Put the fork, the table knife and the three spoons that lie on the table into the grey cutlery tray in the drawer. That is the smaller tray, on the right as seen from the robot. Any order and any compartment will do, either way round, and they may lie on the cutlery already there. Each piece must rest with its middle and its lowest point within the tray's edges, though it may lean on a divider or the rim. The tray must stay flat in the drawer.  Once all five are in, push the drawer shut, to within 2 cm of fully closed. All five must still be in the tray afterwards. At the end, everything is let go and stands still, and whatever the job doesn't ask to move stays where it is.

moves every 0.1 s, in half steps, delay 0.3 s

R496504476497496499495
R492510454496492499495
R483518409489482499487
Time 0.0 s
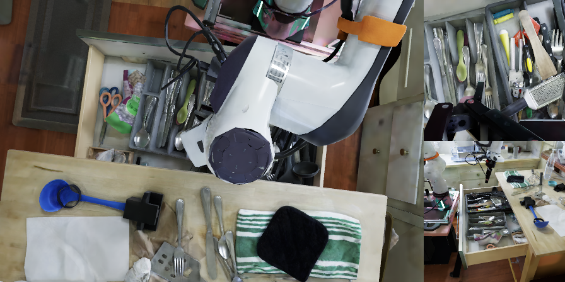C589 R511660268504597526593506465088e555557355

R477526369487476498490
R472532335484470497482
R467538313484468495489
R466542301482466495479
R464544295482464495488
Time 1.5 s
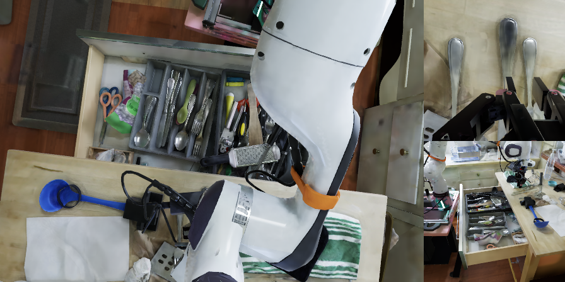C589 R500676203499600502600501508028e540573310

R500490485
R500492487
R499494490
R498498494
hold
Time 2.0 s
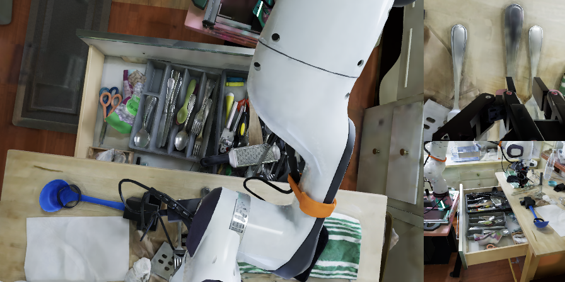C589 R499676199499600500600501509028e539575307

hold
hold
hold
hold
hold
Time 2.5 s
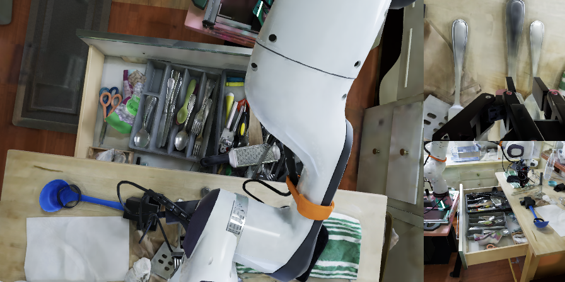C589 R499675198500600500600500510028e538576307

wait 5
R499504503
R496510501
R496514501
R494518502502502499500
R494522500
R494522500500504500500
R493522498
R492522496
R492520494
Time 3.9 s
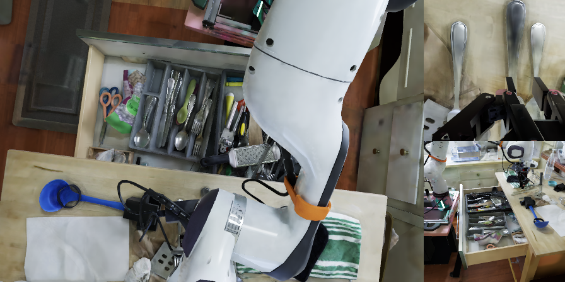C589 R499678199500600501600500509028e538576306

R493522492
R493524492
R494522489496504501500
R495524491494504502500
R495524491494504502500
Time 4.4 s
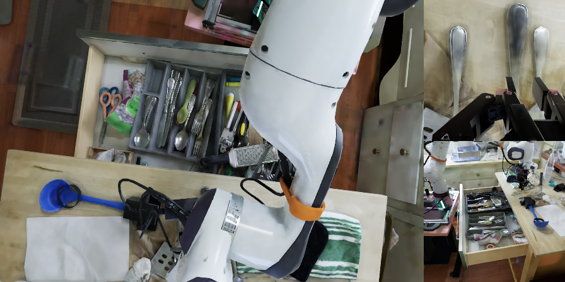C589 R498681199501600502600499509028e537577305

R495522491494504502500
R496524493
R496526495
R496524495
R497526497
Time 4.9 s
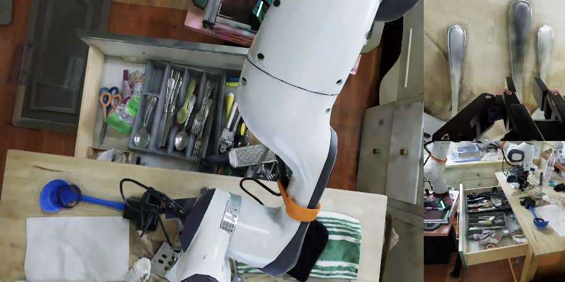C589 R498684199501600502600498508028e537578304

R497526497
R497524499
R499524498
R499526498
R499524498
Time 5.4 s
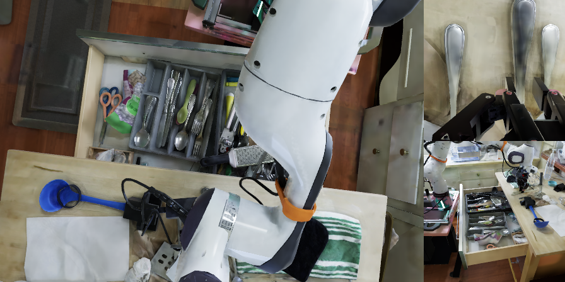C589 R498687199501600502600498508028e536579303

R499524498
R499526498
R499530498
R500500500500500500500
hold
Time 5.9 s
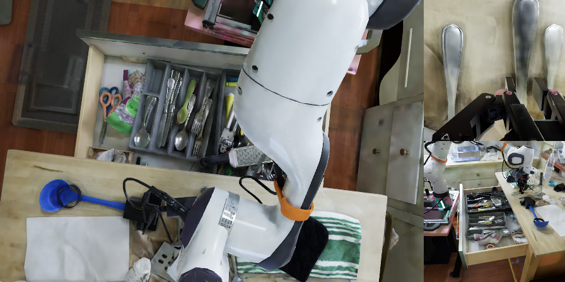C589 R498689198501600502600499508028e536580303

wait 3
R500498500
R500498500500500500472
R500498500500500500472
R500500500500500500476
R500500500500500500486
R500500500500500500486
R500500500500500500486
hold
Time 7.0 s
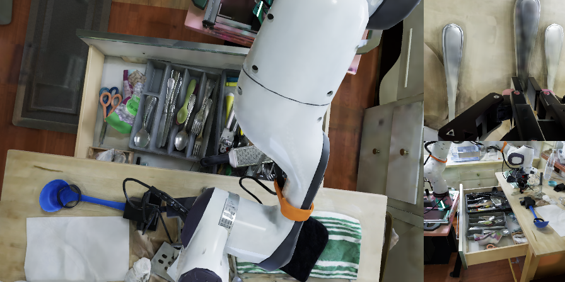C589 R498688198501600502600498508014e536580303

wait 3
R500488500
R500478500
R501456502
R499438504
R501424510
R503418516
R504430518
R504444518
R503466516
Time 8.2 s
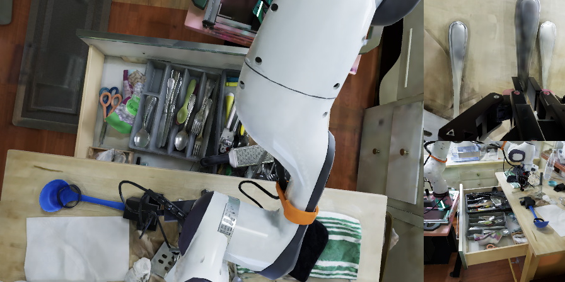C589 R497680198502600502600498508014e537579304

R502482512
R501492510
R499496511
R499496511
R501494510
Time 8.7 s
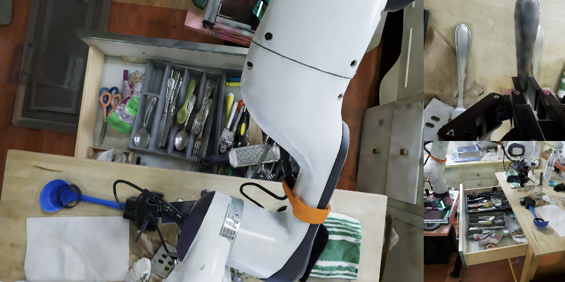C589 R498674199502600502600498508014e538576307

R501496510
R503496510
R502496508
R502496506
hold
hold
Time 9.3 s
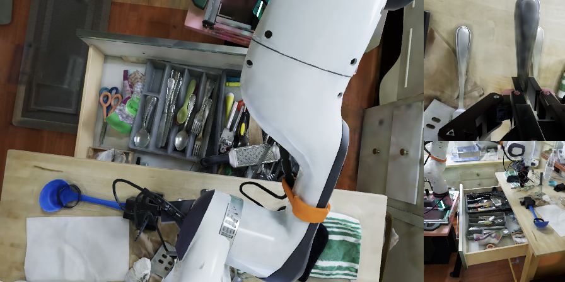C589 R498674200502600502600498508014e538576307

hold
R499502496
R499502496
R498502494
R498502494
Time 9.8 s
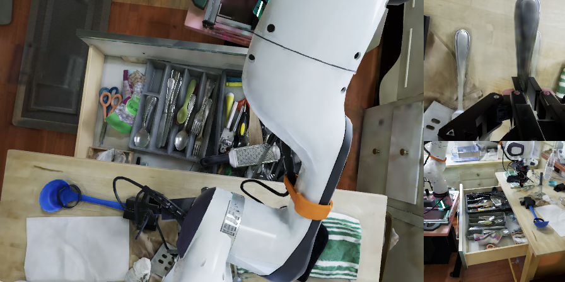C589 R498673201502600502600498508014e538575308

R498502494
R498502494
R498502494
R499502496
R499502496
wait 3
R490502522500502500490
R482502543500504500490
R467500588500508500490
R458492625500510500490
R451484663498514501490
R450480684498516501490
R454478697498516501490
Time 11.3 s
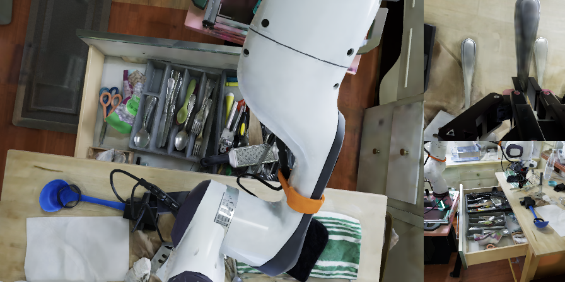C589 R494675205501600502600499506014e538573311

R457480701498516501490
R461482699496516501490
R462484695496514501490
R460490691496514501490
R458494690497514503490
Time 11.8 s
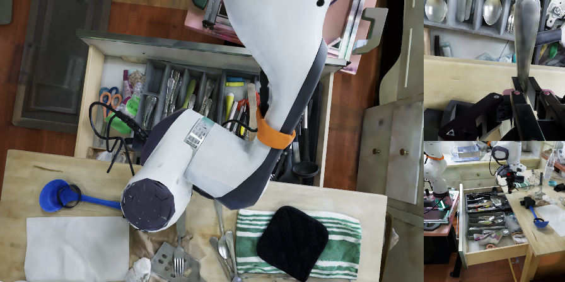C589 R480673239501600502600499494014e541563330

R457518682497516505490
R457540675497518505490
R467584647499512504490
R474620622501506504490
R488652581
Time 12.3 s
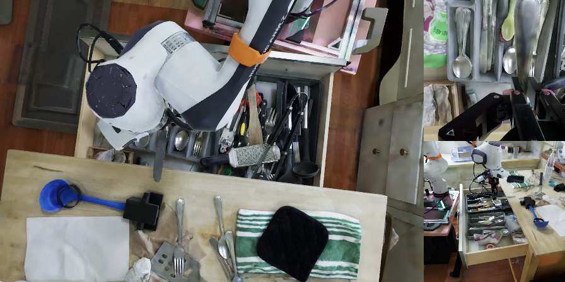C589 R470675269502600500599498484014e545559345

R494674548503498503490
R497678522
R494676508
R492650501
R490626495
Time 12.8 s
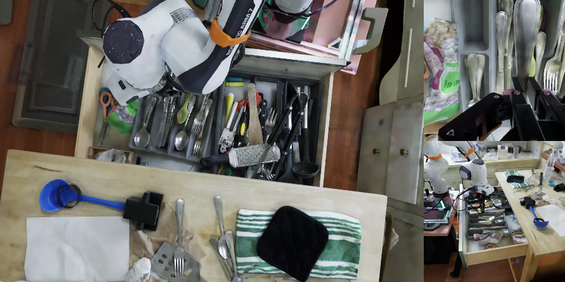C589 R467700289500600498598499479014e540560343

R489594493
R486570490
R486548488
R486534488
R488524487
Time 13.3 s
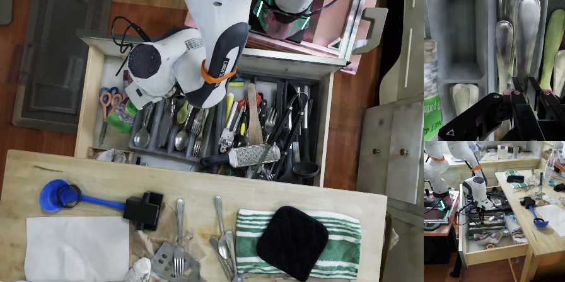C589 R467723291500600500598500479014e528567328

R490518488
R492512488
R492508488
R493506490500498500514
R493504490500498500513
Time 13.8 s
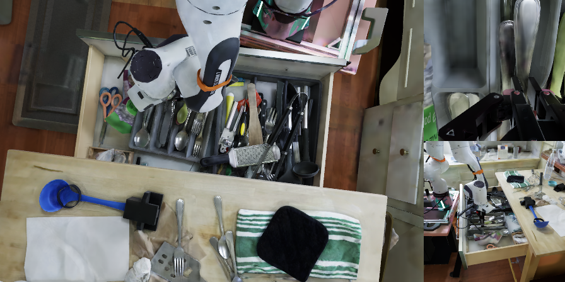C589 R466728291500600500598500479014e525570324

R494504489500498500513
R495506491
R498506494
R499506498
hold
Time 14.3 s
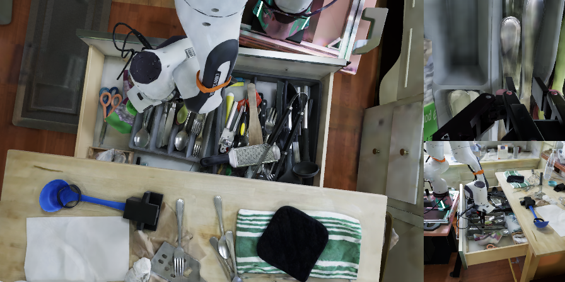C589 R466728289500600500598500480027e524571324

hold
hold
hold
hold
hold
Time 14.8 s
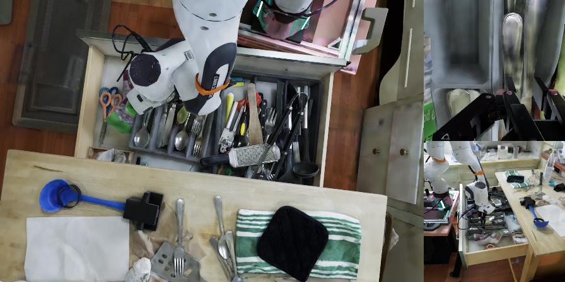C589 R465729289500600500598500480027e524571324

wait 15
R501474502
R501454502
R504410499
R506376498
R513344483
R521326468
R527320452
R525322441
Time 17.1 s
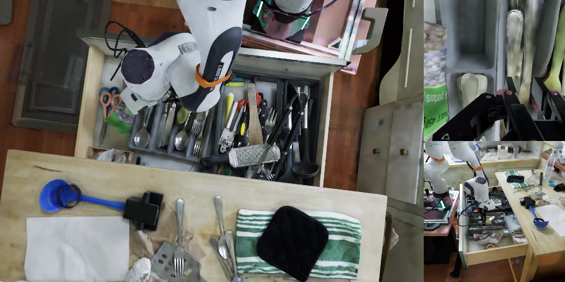C589 R464715288500600500598500482027e530566331

R524340419
R522360398
R521398367502500499500
R520430345504496501500
R518470328506492500500
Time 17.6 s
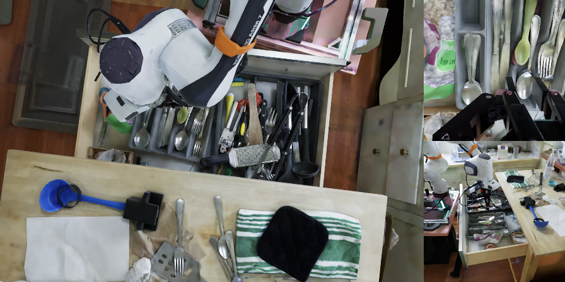C589 R467685278500600498598500482027e543559345

R514498315506492498500
R510522308507492496500
R508534302507494496500
R507540298505494496500
R507538294505496496500
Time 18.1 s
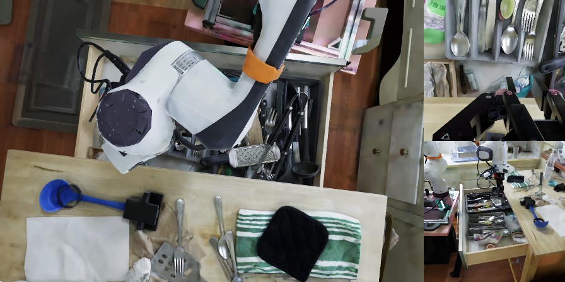C589 R474670248498600498599502489027e543561338

R510536295504496494500
R512534295504494494500
R512532314503496495495
R509534331503496495495
R507532370
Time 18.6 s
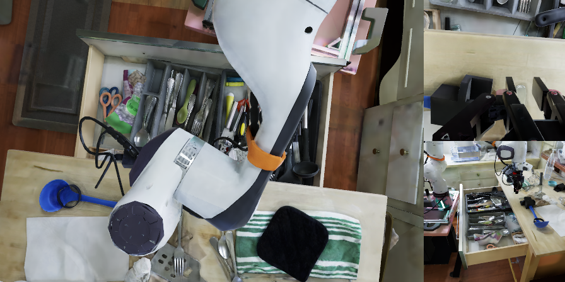C589 R476672219498600499600502495027e537569319

R505530398
R503526432
R506524454
R509522468
R511520475
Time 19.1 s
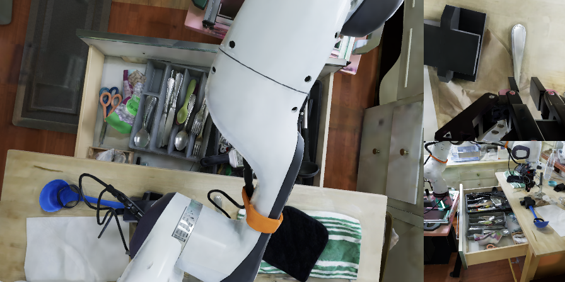C589 R477673197499600499600501499022e532582303

R512520479
R513522481
R512522484
R506516487
R500508494
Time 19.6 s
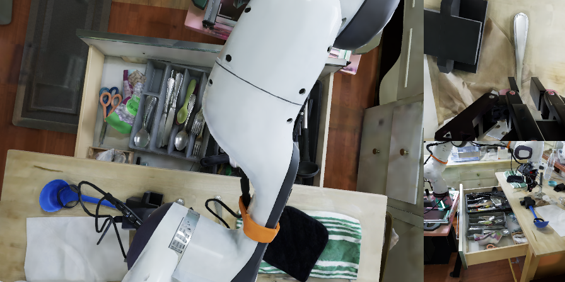C589 R477674194500600500600500498022e530585300

hold
R495494504
R497494505
R501496504
R504498505
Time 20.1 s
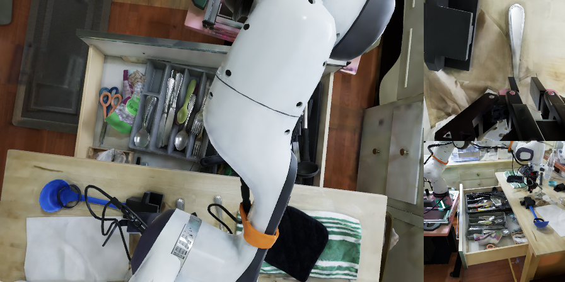C589 R478677191501600500600499497022e530588297

R504498505
R504498505
R502498506
R502498506
R502498506
R502498506
R502498506
R502498506
R502500506
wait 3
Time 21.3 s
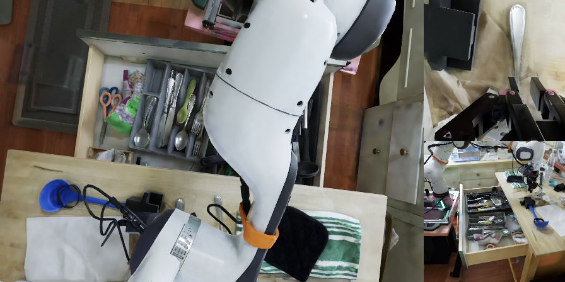C589 R478676192501600500600500497022e530588298

hold
hold
R499500496
R496514495
R496530495499496503500
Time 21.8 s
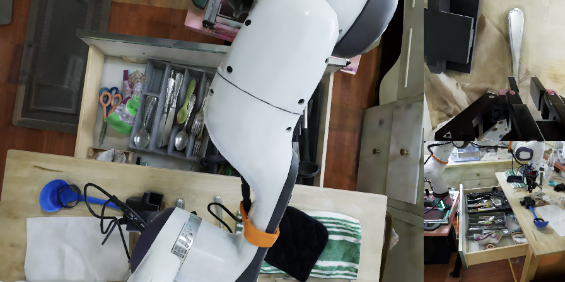C589 R478676192501600501600499497022e530587298

R496544493
R495554491
R494554489
R494550487
R493542485
R493534485
R493524485
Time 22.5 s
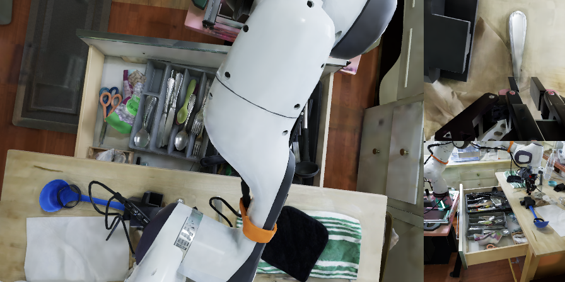C589 R479682193501600501600499498022e530587298

R493520483
R493516483
R493514483
R493514483
R493514483
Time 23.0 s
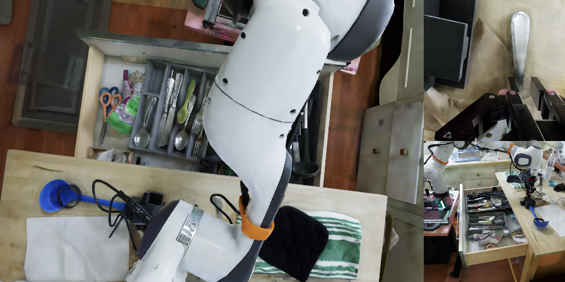C589 R479686194501600501600499498022e530588297

R493512485498498501478
R494508489500500500478
R495502491500500500482
R495498491500500500491
R498498494500500500491
R499498498500500500491
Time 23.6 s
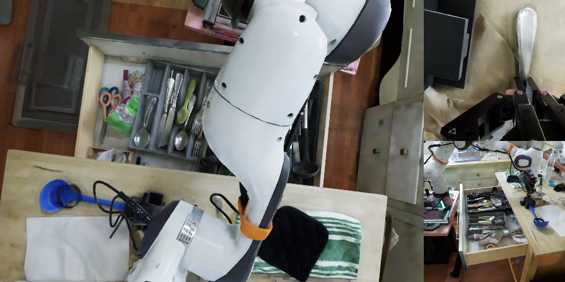C589 R478688193500600500600500499009e530589296

hold
R501498504
R501498504
R501498504
R500488506
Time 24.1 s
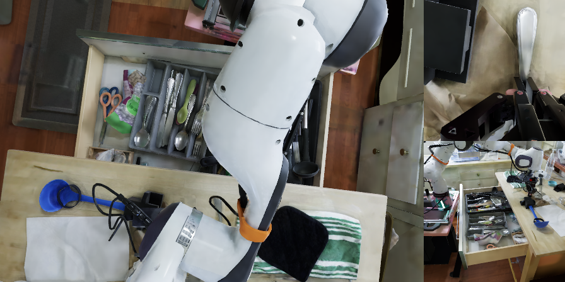C589 R478688191500600499600500499009e530590296

R500476506
R501454508
R502436512
R504424518
R505418522
R505430523
R504444524
R505466522
